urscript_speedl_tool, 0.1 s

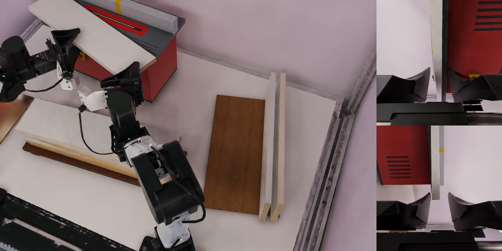R -146 827 757, -16 0 99, 0 -100 0, 44. L -317 836 891, 86 1 50, -1 100 0, 46. Camera 1073, 0 82 58, 100 0 0

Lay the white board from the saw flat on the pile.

speedl(in_tool([-0.009, 0.002, -0.002, 0.01, -0.05, -0.05]), a=5) # right
rq_move(118) # right
speedl(in_tool([0.000, 0.000, 0.000, 0.00, 0.00, 0.00]), a=5) # left
rq_move(123) # left
